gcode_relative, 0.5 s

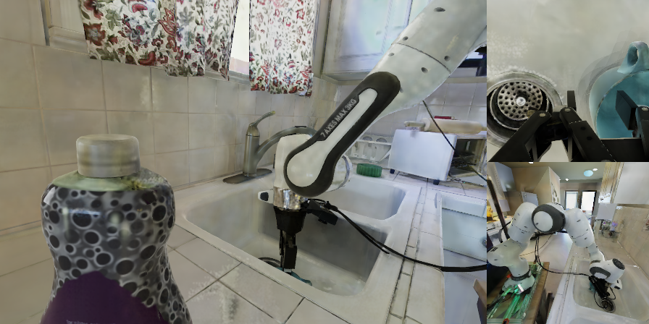R 585 -46 -146, -7 15 -99, -38 91 16, 45. Camera 464 486 249, 43 -88 -21, -89 -45 6

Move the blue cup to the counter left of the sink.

G91 G1 X0.1 Y-0.1 Z0.4 A0.1 B0.4 C0.0 S0.5
